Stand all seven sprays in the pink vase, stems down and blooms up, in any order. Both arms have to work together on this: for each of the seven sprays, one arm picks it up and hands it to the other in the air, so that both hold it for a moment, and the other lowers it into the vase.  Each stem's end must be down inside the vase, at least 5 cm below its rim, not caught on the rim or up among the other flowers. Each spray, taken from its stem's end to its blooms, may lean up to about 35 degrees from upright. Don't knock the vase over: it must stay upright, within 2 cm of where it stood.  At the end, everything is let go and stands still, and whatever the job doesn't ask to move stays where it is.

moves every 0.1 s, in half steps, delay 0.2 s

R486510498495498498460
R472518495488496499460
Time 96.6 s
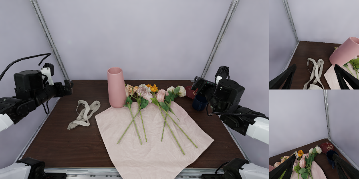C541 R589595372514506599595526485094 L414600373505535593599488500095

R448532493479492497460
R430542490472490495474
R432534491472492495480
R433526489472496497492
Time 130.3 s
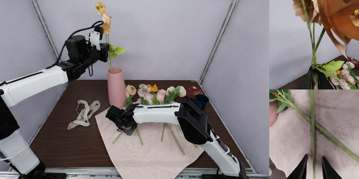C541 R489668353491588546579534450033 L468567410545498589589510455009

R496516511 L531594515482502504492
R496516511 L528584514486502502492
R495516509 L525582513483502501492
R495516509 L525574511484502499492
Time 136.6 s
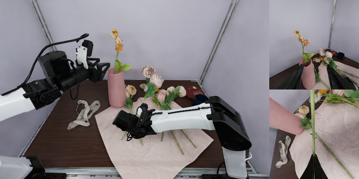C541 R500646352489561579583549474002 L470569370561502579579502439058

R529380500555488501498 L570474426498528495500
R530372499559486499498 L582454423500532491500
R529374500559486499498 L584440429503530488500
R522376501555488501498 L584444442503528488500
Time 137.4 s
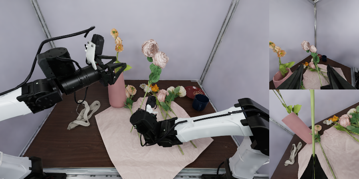C541 R508626354477526594587548508002 L490558350579494561561500421058

R528378509559478499498 L528474474501514493500
R527376512559474499498 L515486484499510494500
R524378509558470498498 L512490488498508496500
R520382506559466495498 L512492488498508496500
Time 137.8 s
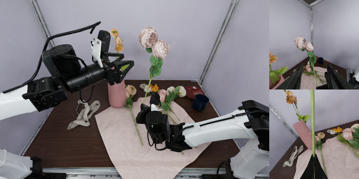C541 R512618357469508595588539525002 L496554347582491556556499417058

R518384505558464493498 L512492488498508496500
R513390500558462491498 L512492488498508496500
R509398496555462490498 L512492488498506496500
R505412487548466494498 L510494489498506496500
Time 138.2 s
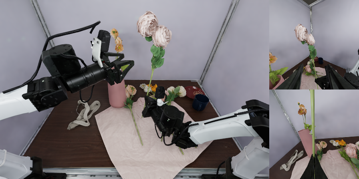C541 R517609363459491591587527542002 L496553347582490556556499417058

R502422481542468496498 L510494489498506496500
R502430479536472497498 L510494489498506496500
R503434479534474498498 L510494489497506497500
R507434477532478498498 L510496489497506499500
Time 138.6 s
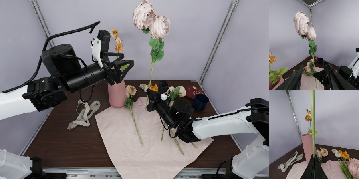C541 R518603367449482584583515553002 L496553347582490556556499417058

R510436478531480501498 L511496491497506499500
R509440476529482500498 L511498491497506499500
R510440478529482500499 L511500491497506499500
R509446476525484502498 L511500491497506499500
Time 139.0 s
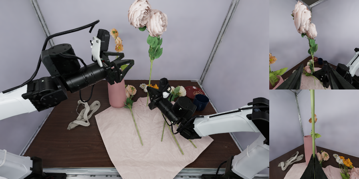C541 R518599369441477578579506562002 L496553347582489556556499417058

R507448473522488505498 L511500491498506501500
R506450471519490507498 L511500491498506501500
R506452471517492508499 L511500491
R510454474515492509499 L511500491
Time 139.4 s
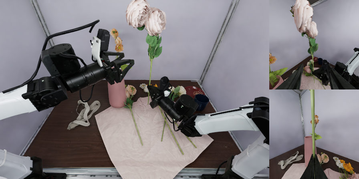C541 R518598370438476574576502565002 L496553347582489556556498417058

R510454474515494509498 L509500491
R511454475515494509499 L509502491
R510454474515494509499 L506504495
R511454475515496509499 L505506496
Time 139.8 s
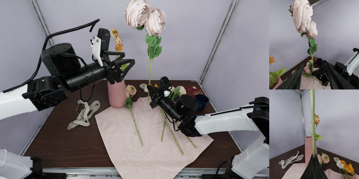C541 R518597370437475573575501566002 L497552346583489555555498416058

R511454475515494509499 L503506497
R511454475515496509499 L503506497
R512454477515496509499 L503504497
R511454475515496509499 L504506498
R512454477515496509499 L503506497
R512454477515496509499 L503504497
R512454477515496509499 L504506498
R512454477515496509499 L504506498
R512454477515496509499 L504504498
R512458479513496509499 L503504497
R508472483510496507499 L503504497
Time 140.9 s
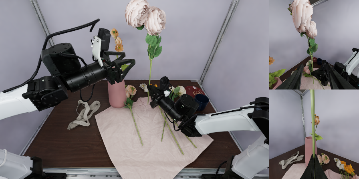C541 R518596369436474573575500566002 L497552346583489554554498416058

R502490490503498503499 L503506497
R497504497 L504506498
R497510499 L504506498
R497510499 L504506498
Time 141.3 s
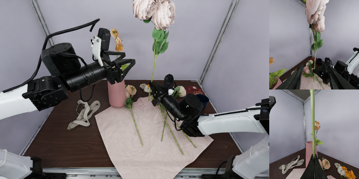C541 R520590367437467570574500567002 L497552346583489554554498416058

R497510499 L504506498
R497510499 L516504506
R497510499 L529502515
R497508499 L552500531502500504500
R497506499 L566502543
R497504499 L553502535
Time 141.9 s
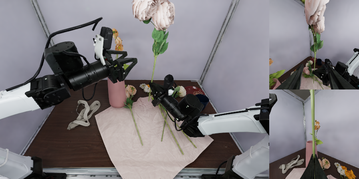C541 R520591367437468570574500567002 L500551347584489554554498416058

R497504499 L551498536504500505500
R497504499 L550490537505500502500
R497504499 L536482530507500501500
R497504499 L538492531506500504500
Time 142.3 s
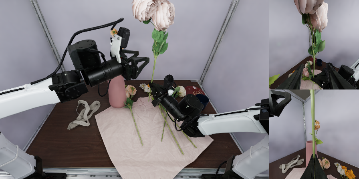C541 R520591367437468570574500567002 L510553353584491553553498415058

R497504499 L534502531505498506500
L530496528504498505500
R497502499 L528500529504498505500
L523506527502498505500
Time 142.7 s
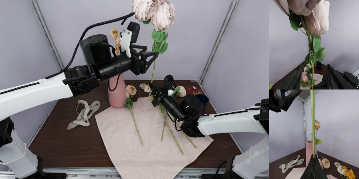C541 R520591367437468570574500567002 L517550356585489552552499415058

L520506524502498505500
L514504522502498505500
L509506520502498505500
L509504520502496505500
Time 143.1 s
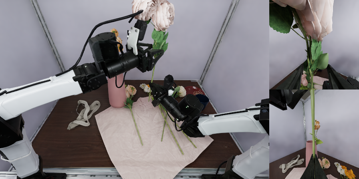C541 R520591367437468570574500567002 L522549359585489552552499415058

L508504523502496505500
L511506524502496505500
L507510521502496505500
L501512517501496506500
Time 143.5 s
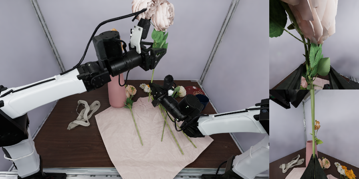C541 R519591367436468570574500567002 L524549360585488551552499414058

L496510515501496506500
L493506514502496505460
L493504514502496505460
L495506513502496505460
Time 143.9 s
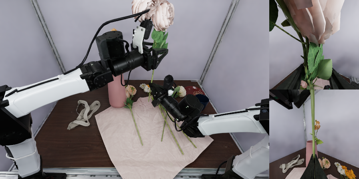C541 R519591367436468570574500567002 L526549361585489551552499414051

R499504503 L498508510502498505481
R500506504 L501512506502500505488
R500506504 L501512506502500505495
R500506504 L501512506502500505500
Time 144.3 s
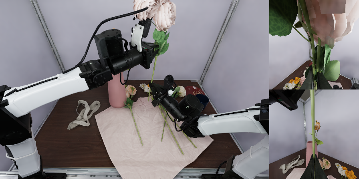C541 R519590367436467570574500567002 L525548362584489553553499415006

R500506504 L501512506502500505500
R500506504 L501512506502500505500
R500506504 L501512506502498505496
R500506504 L502512504502500505496
R500506504 L503512503502500505496
R500506504 L502512504502500505496
R499506503 L502512504502500505496
R499506503 L503512501502500505496
R499506503 L503512503502500505496
R499506503 L503512503502500505496
R499506503 L502512504502500505496
R499504503 L501512502
R499504503 L503512501502500505496
R499504503 L503512501
R499504503 L502512504
R499504503 L502512504
R499504503 L502510504
R499504503 L501510502
R499504503 L501510502
R499504503 L501510502
L503510501
L501510502
L501510502
L501510502
L501510502
L503510501
L501508502
R498502501500498500533 L501508502
R498500501500498500533 L501508502
R499498498503498501526 L501506502
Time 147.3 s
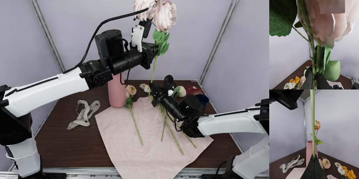C541 R519591367436468570574500567005 L525549362584489553553500415005

R502482495507498506500 L498506505
R505472491509498509500 L498506505
R507470490509498509500 L498506505
R507468490509498509500 L498508505
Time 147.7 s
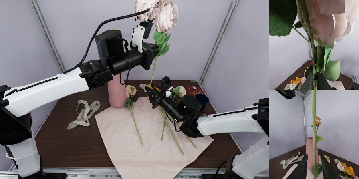C541 R518595368435473571574499567033 L525549362585489552552503415005

R507468490509498509500 L498506505
R517468479507500510500 L498506505
R525470469506500508500 L496504506
R545478449497502503500 L492498506
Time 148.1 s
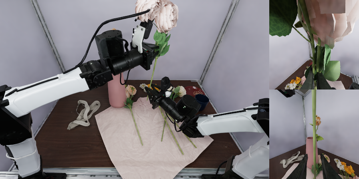C541 R518596368435474571574499567033 L525549362585490552552503415005

R562486428489506501500 L485492507497496497496
R552482437490506502500 L485490507497496497496
R527500459481508498500 L469468510500492496496
R501532488469512490500 L452446511501488493496
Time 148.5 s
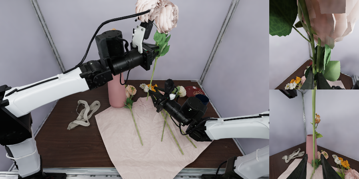C541 R523596362434479573574499567033 L525550362585490551552503415004

R485560500461512482500 L433422513502484490496
R479546503460514485500 L416394509504482485496
R485518505472512495500 L414388504508482483496
R485518507472514495500 L404380502507480481496
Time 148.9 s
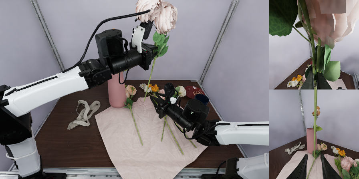C541 R524603358436497577577501564033 L524550364585493553553504415004

R483526506471514494500 L401380504507480481496
R483520506473512495500 L412394505506482484496
R480518505473512495500 L406402510506480484496
R480520505471514494500 L402408512506478484496
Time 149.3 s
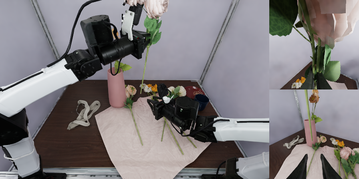C541 R522609358440513579580504560033 L517539364582488556557504418004

R480514505476512496500 L410420510504480485496
R477518504473512495500 L399414511506478484496
R479524503472514495500 L393412511508478483496
R479516503476512496500 L399420509506480484496
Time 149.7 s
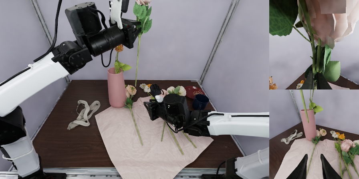C541 R518616358447532578584506555033 L507530368577484561563504422004

R477518502474512496500 L391420512507480481496
R477522502473514493500 L387424512507480481496
R477514504476512496500 L399432509507482481496
R473520503473512495500 L396436512507482481496
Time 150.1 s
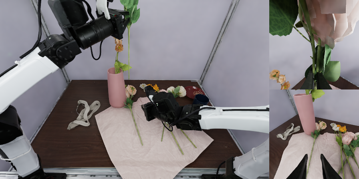C541 R516622358454548574587506550033 L497523372572479566568504427004

R474526501473512493500 L399442515505482482496
R473520499476510496500 L412452514504486485496
R473526499473510495500 L413458526503484483496
R476532496471510494500 L416462532503486483496
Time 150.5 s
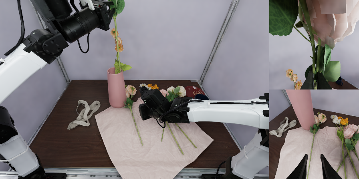C541 R513628359463562569590506543033 L484517376564475572575504434004

R475524498474510496500 L424464526503488483496
R476534500471510494500 L432470540501486484496
R480542500468512493500 L447478548501488484496
R481532502473510495500 L462480542501490484496
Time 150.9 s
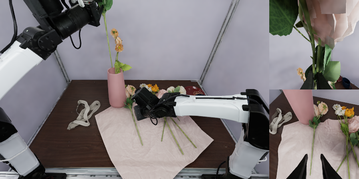C541 R510634358471574560592504539033 L474516384558474577581503441004

R484540503473512493500 L472488546500492485496
R487540501473512493500 L481492540499494487496
R484536503475512494500 L481484531500494487496
R488522503484508499500 L479476516502494486497
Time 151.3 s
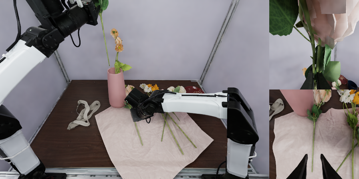C541 R508642357480585549594502534033 L470518392553474581584502445004

R492518501487508500500 L479474507502496486496
R490510502489506501500 L478472501502496486497
R484506507490508502500 L478470501502496486497
R484510507490506502500 L479472503503496488497
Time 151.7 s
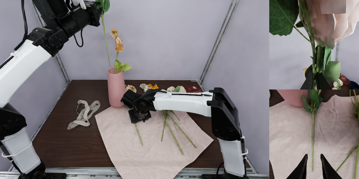C541 R508648356487591540595500531033 L470520396552475582585501447004

R489512505492506501500 L480476505501496488497
R490506507495506502500 L480480505501496488497
R488504508495506504500 L481480502501496488497
R484502509495506504500 L482480499501498488497
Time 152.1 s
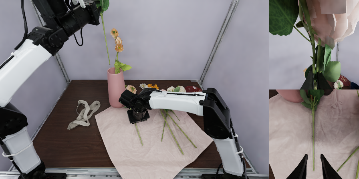C541 R508651356491594534596499529033 L469519397551474582585501447004

R484500509496504506500 L484480499501498488497
R486496508498504505500 L484480499501498488497
R488494508501504506500 L484480499501498488497
R487490510503504507500 L484480499501498488497
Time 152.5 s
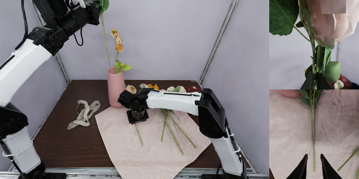C541 R507652356493595531596498528033 L469519397551474582585501447004

R487488510504502509500 L484480499501498488497
R485488511504502509500 L486480498502498490497
R485488511506502508500 L488480497503498492497
R485488511506502508500 L491484495502498495497
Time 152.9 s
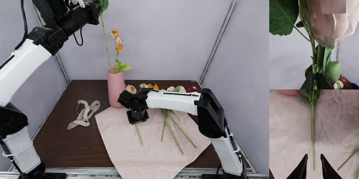C541 R507653356494595529596498528033 L469518398551474582585499447004

R486488513506502508500 L495490498
R488488512506502508500 L496494500
R485488511506502508500 L496496502
R485488511506502508500
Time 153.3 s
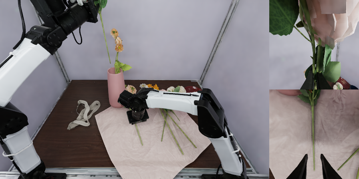C541 R507653356493595529596498528033 L468516397550472582585498447004

R486490513506502508500 L496498502
R488488512506502508500
R486488513506502508500 L496500502
R485488511506502508500
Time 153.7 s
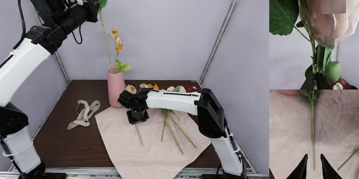C541 R507653356493595529596498528033 L468516397550472582585497447004

R485488511506502508500 L496500502
R488488512506502508500
R488488512506502508500
R485490511506502508500 L496500502
R485490511506502508500 L496500502
R488488512506502508500
R488488512506502508500
R486488513506502508500
R487490510506502508500
R485488511506502508500
R487500515506502508500 L502512499
R488512517506502508500 L505522496
R488534521506502508500 L512550497
R488556523505500506500 L516564491
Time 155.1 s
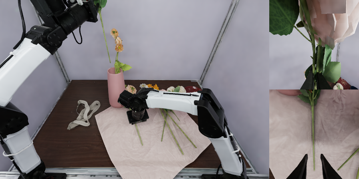C541 R507653356493595529596498528033 L468517398549472582585497448004

R488564523505500506500 L510564489501500497497
R487560524506500508500 L505554491505498496497
R483540521507498510500 L503528488507500492497
R479528521508498512500 L505532491506500493497
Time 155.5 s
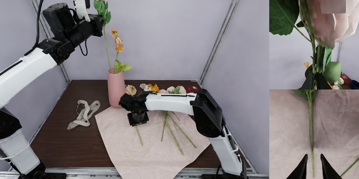C541 R509660357495596528596497526033 L469533401548479585586497450004

R477526522508498512500 L504540494504498494497
R480526518507498510500 L503536492504498494497
R485528516505498506500 L505544496499498494497
R487524515505498506500 L506548499499498494497
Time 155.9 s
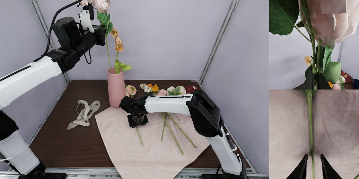C541 R508665358493595529597499526033 L469543404547481586588496452004

R487518515505498506500 L505540498499500494497
R487512515506498508500 L507554501496500495497
R488508512505498506500 L508558503496498495497
R488508512505498506500 L508556503496498495497
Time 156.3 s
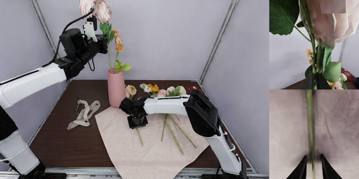C541 R507668358493595529597499526033 L470553406544483588589493454004

R490508511505498506500 L509568505492498497497
R490508511505498506500 L510576508491498495497
R490508511505498506500 L512572508491500495497
R490508511505498506500 L513586509489500496497
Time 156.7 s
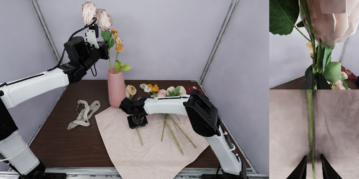C541 R507668359493595529597499526033 L469562408542486590590490456004

R490508511505498506500 L514592511489500494497
R490508511505498506500 L510576507491500495497
R490508511505498506500 L510576507490498493497
R490506511505498506500 L507570506490498493497
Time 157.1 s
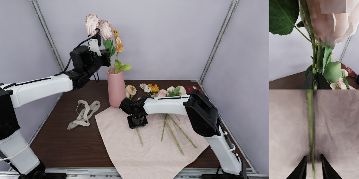C541 R507668359493595529597499526033 L469572410541490591590487458004

R489508509505498506500 L506558504492500493497
R489506509505498506500 L506558504490500493497
R490508511505498506500 L507552501492502493497
R490506511505498506500 L506548499492502493497
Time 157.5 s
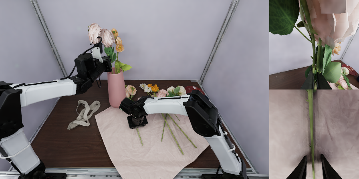C541 R507668359493595529596499526033 L469583411538494592590482461004

R490506511505500506500 L508544499493502494497
R490506511505500506500 L508540499494502496497
R490506511505500506500 L508536499494502496497
R490506511505500506500 L507536497494502496497
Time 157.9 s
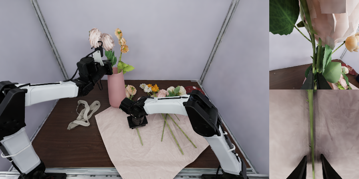C541 R507668359493595529596499527033 L469588412538496592590479462004

R489506509505500506500 L505536498494502496497
R489506509505500506500 L505538498492502497497
R490506511505500506500 L505534498495502498497
R490506511505500506500 L505528498
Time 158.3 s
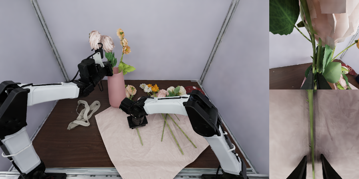C541 R507668359493595529596499527033 L469590412537497593590476463004

R489506509505500506500 L506526495
R490506511505500506500 L506522495
R490508511505500506500 L506520495
R490506511505500506500 L506520495
